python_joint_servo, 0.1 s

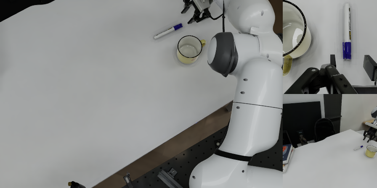R joints -39 75 9 -59 17 117 46, 614 -297 90, 2 48 -88, 100 -3 1, 48. Camera 107 215 1453, 23 -13 -96, -51 -86 0
arm.servo_j([-0.683, 1.313, 0.161, -1.038, 0.298, 2.050, 0.808])
arm.gripper.move(0.048)

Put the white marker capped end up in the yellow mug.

arm.servo_j([-0.637, 1.328, 0.121, -1.007, 0.274, 2.090, 0.858])
